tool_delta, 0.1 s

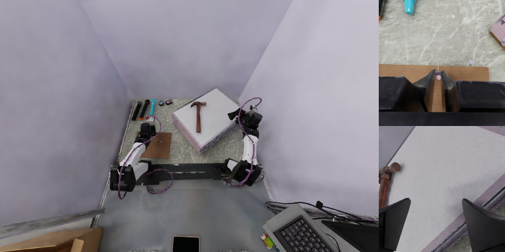R 357 725 520, -18 33 93, 85 52 -2, 87. L -272 868 473, 2 54 84, 100 -1 -2, 10. Camera 977, 2 86 51, 100 -3 0

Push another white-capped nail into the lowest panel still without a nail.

R500500500500500500500 L541574503455513526493
